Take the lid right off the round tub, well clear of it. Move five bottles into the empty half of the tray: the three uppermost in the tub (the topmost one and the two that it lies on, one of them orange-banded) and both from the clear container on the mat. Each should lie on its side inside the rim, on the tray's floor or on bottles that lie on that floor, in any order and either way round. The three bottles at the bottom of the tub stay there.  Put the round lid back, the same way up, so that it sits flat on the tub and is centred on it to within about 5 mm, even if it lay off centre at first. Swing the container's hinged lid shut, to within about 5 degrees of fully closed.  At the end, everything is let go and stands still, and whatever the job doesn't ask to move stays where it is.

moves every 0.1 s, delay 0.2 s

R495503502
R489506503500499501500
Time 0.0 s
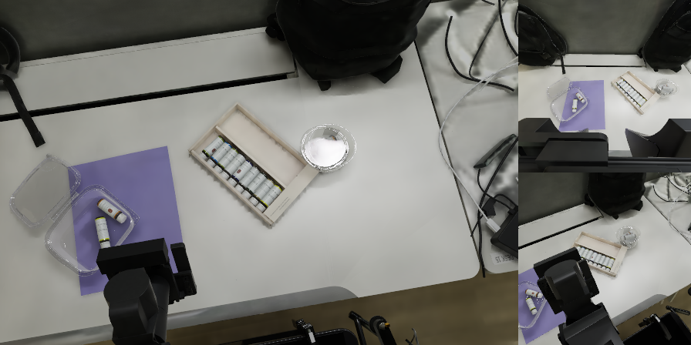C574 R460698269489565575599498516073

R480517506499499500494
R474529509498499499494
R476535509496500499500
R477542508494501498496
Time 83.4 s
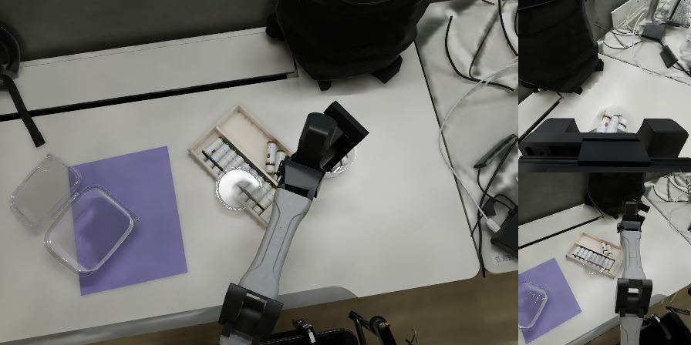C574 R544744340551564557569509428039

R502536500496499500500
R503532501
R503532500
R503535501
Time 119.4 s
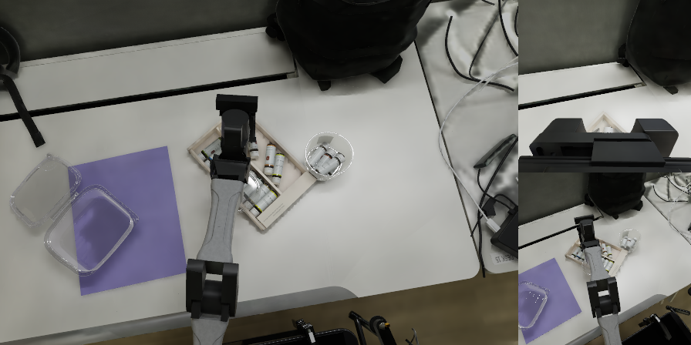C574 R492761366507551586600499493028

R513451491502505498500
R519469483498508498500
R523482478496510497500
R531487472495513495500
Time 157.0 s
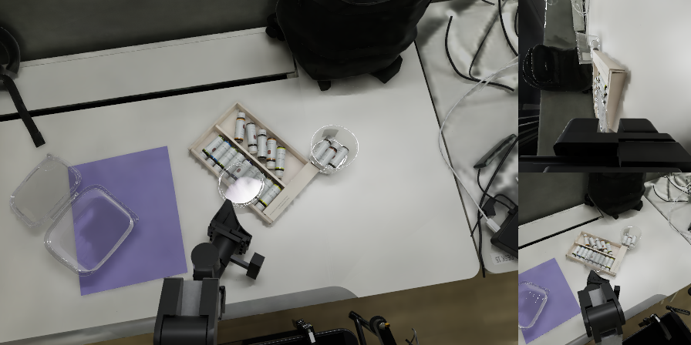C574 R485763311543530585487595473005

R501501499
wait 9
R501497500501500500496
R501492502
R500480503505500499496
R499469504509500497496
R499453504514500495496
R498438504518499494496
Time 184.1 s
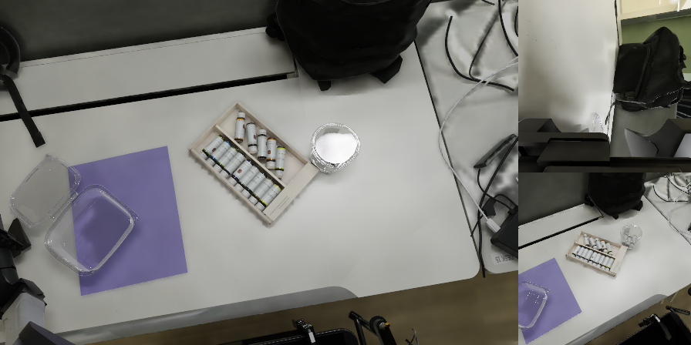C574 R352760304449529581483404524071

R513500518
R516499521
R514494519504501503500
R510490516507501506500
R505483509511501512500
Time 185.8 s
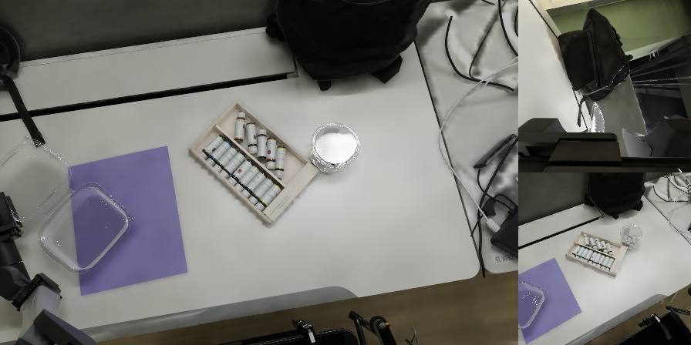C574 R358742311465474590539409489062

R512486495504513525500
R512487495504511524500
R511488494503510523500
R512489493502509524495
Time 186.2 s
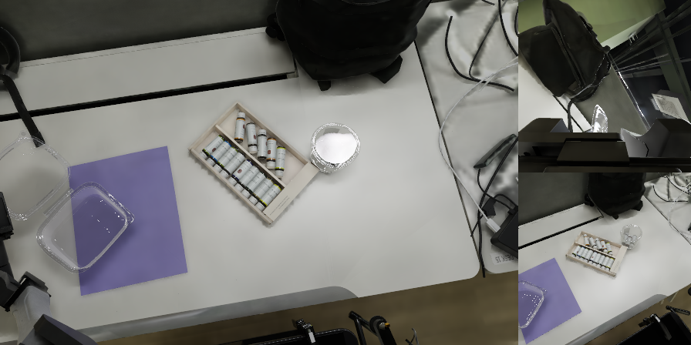C574 R360736310483462591558421478056

R513490492500508525495
R512489491499506523493
R511488492499504521500
R510484493500503520500
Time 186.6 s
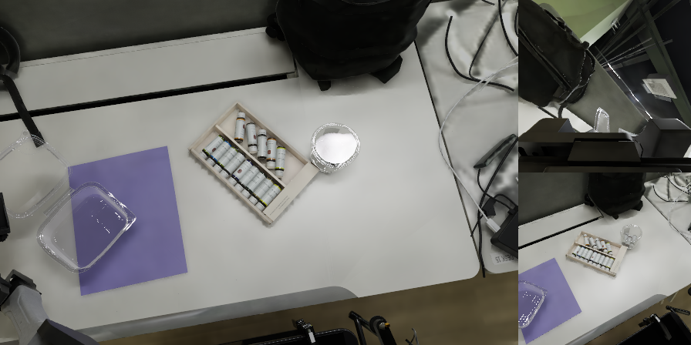C574 R362731309499458591571435471049

R510476493501503521500
R512464492501502525500
R513452490501501530500
R515450487500500533500
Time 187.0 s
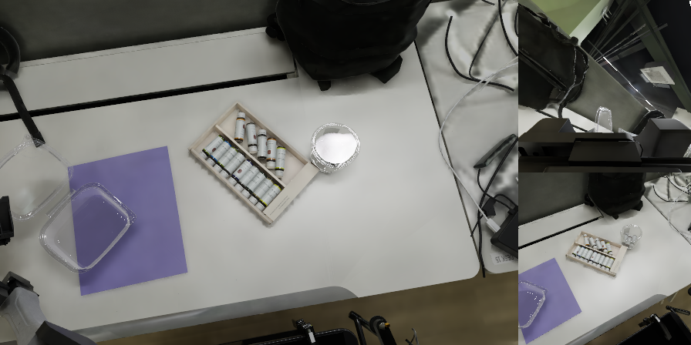C574 R365732308506461592577444471046

R516452486500499535500
R518463485498499536500
R518475486497498536500
R520484485496497535496
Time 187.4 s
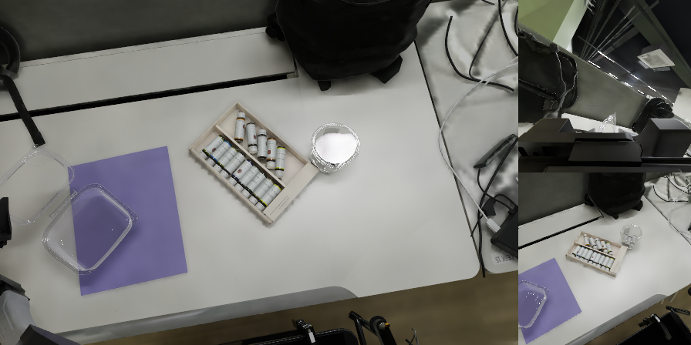C574 R369721305515466593589463472046

R521487484497496536500
R522488484499496536500
R523487485501496537500
R522490485501495537500
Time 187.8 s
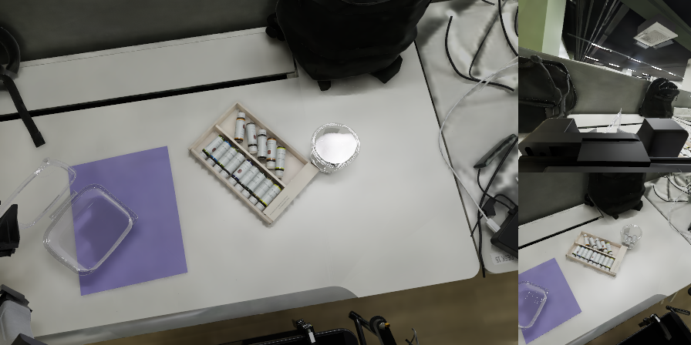C574 R377720300520477595596487477041

R522493485501495537500
R520496485502496537500
R520498486502496536500
R519503487502497536500
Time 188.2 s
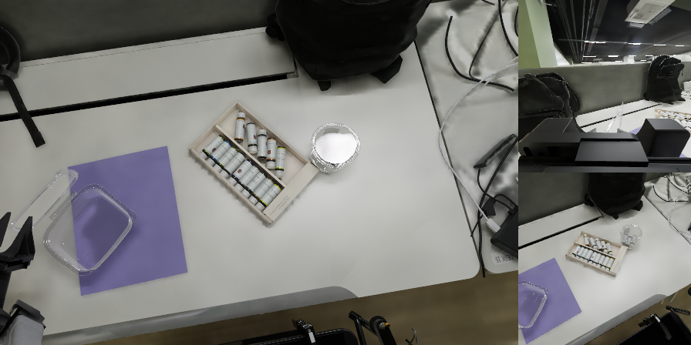C574 R384720294520484597597516482041

R520506488501497535500
R516505491501497535500
R513505492502497534500
R507503494503496534500
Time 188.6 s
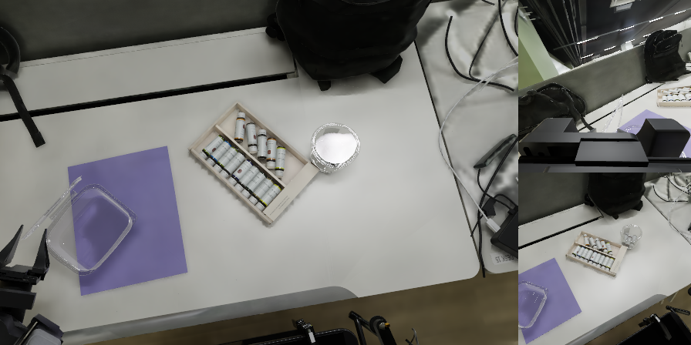C574 R390726288519491598590542486041

R502503495504496534500
R499504496504495534500
R498503497504495534500
R500506497503495533500
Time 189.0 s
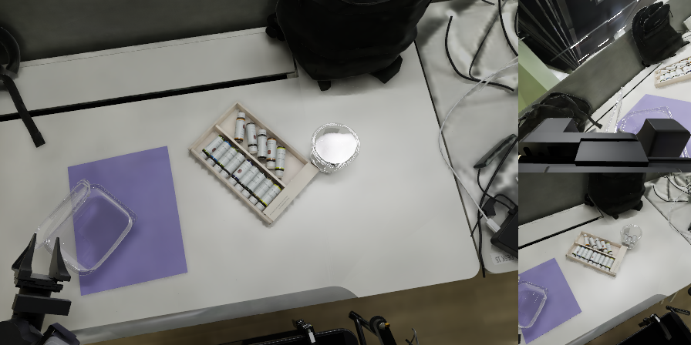C574 R393731285518496598574566489041

R501509497503496533500
R503514498502496530500
R503516498501497527500
R504518499500497523500
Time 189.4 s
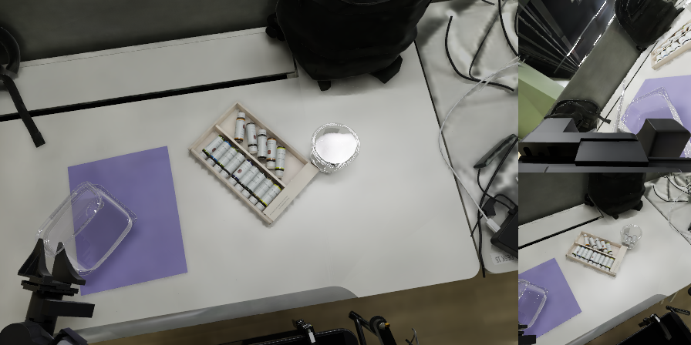C574 R393734283515499599554584493041

R503514500500498517500
R502511500500498515500
R501509501501499513500
R502510500500499512500
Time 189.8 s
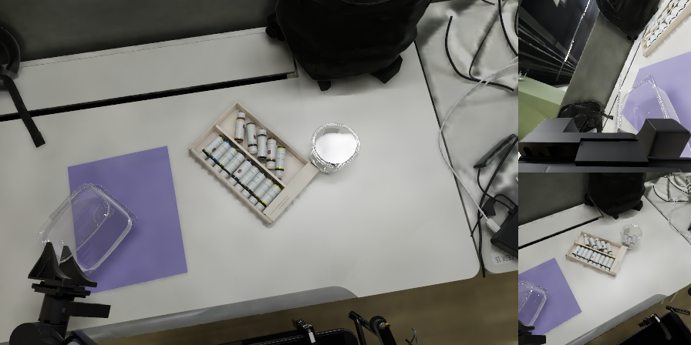C574 R395739282513503599539592492041

R503511500500499511500
R504509500500499510500
R503508501501499510500
R503508501501499511500
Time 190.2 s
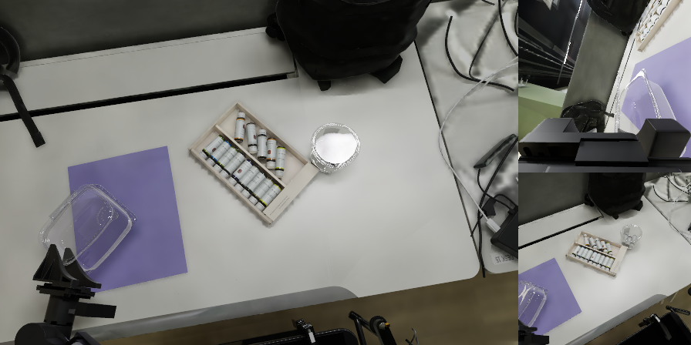C574 R396742281512504599531595492041

R502505501501500509500
R501503502501500507500
R500500503501500505500
R500500503501500504500
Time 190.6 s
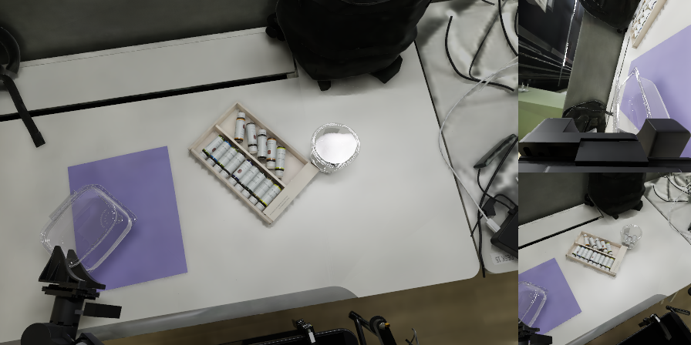C574 R396744281511505599525596492041

R501500503
R501500502
R501500502
hold
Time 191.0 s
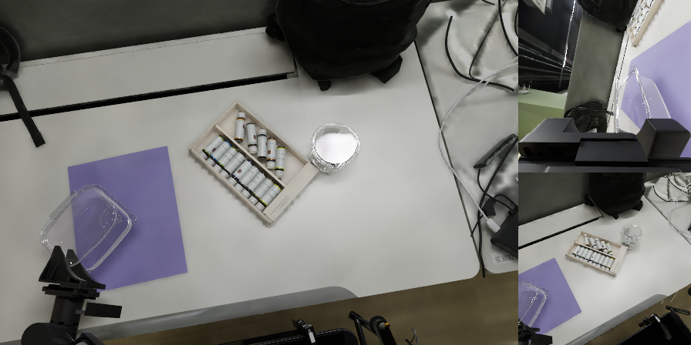C574 R396744281511505599523597492041

hold
hold
hold
hold
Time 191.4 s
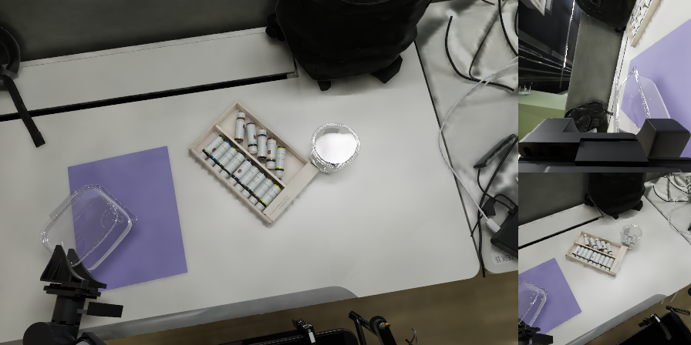C574 R397744281511505599522597493041

R497500498
R495500496
R492501492
R489502489
R485501483
R482499480
R482489478500501500506
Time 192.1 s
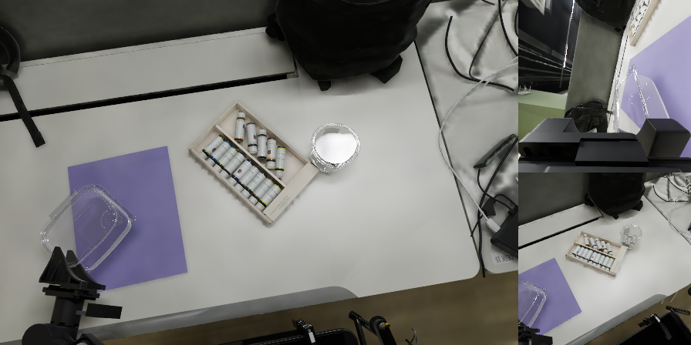C574 R395745279510505599522597493041

R483481478500502500506
R486466479499503499517
R487448480500503500513
R489438482501503501520
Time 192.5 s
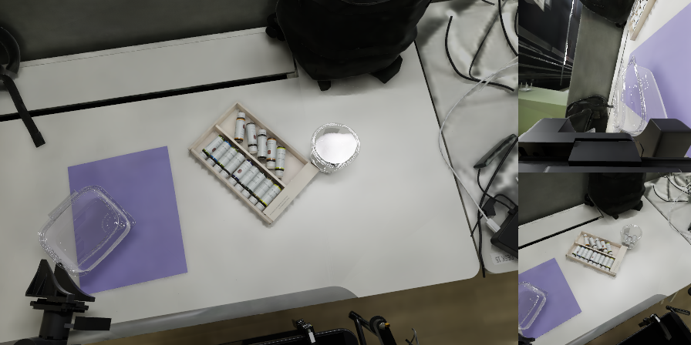C574 R389744272508506600523597493053

R491442484500503500511
R494461487499503497509
R497476490498503495500
R500489493498503495500
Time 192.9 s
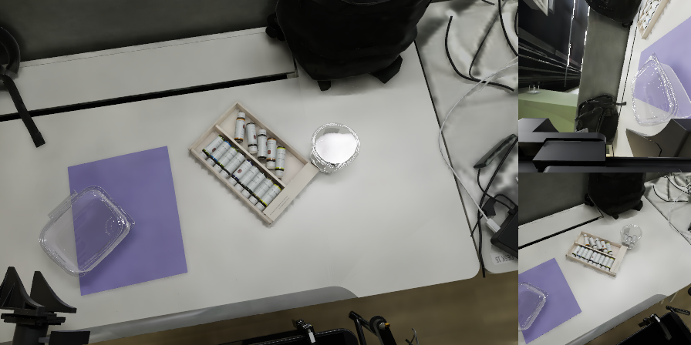C574 R384724268508504600518598495075

R502495495498502495500
R502493496499502497500
R501490496
R500488496
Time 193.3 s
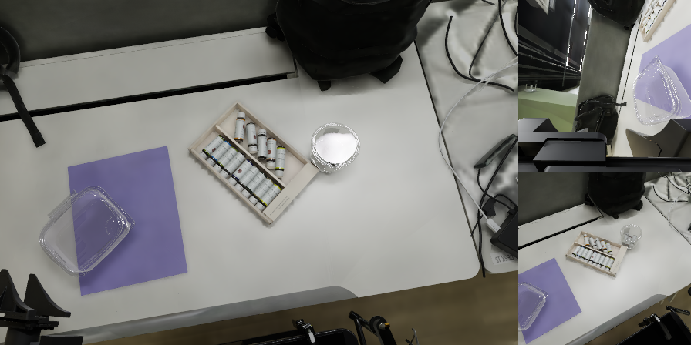C574 R384725267509505599522597493075

R500487496
R499488497
R499491498
R500497499
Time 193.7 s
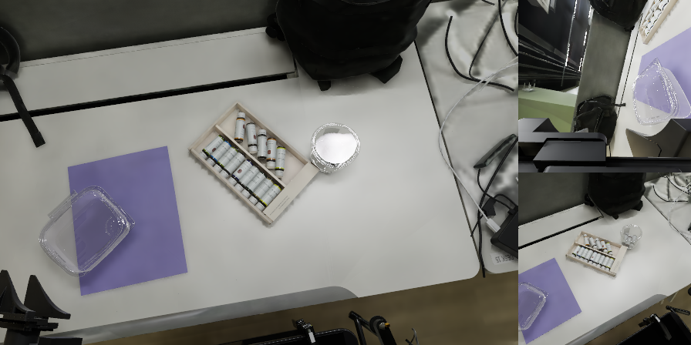C574 R384722266510505599523597493075

hold
R500502500
hold
hold
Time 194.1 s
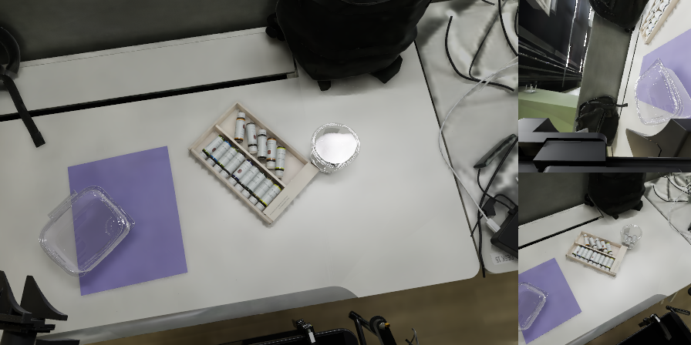C574 R384721266511505599522597493075

hold
hold
hold
hold
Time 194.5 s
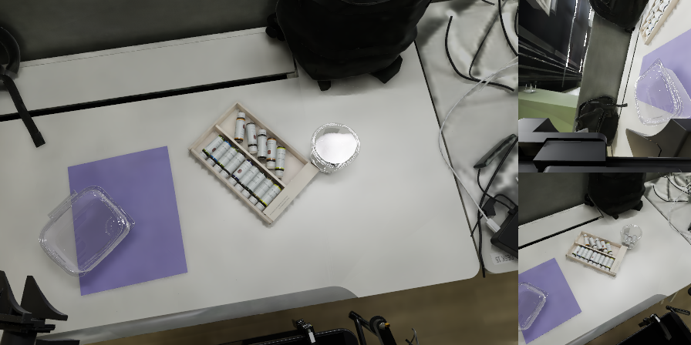C574 R384721266511505599522597493075

hold
hold
hold
hold
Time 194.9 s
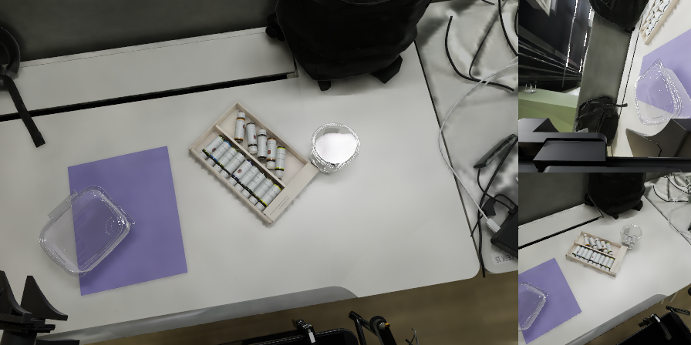C574 R384721266511505599522597493075

hold
hold
hold
hold
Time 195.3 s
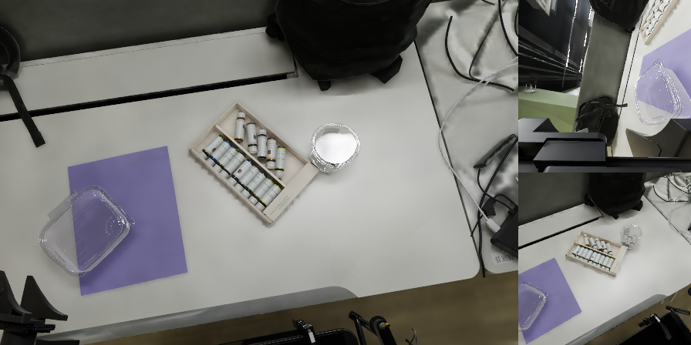C574 R384721266511505599522597493075

done
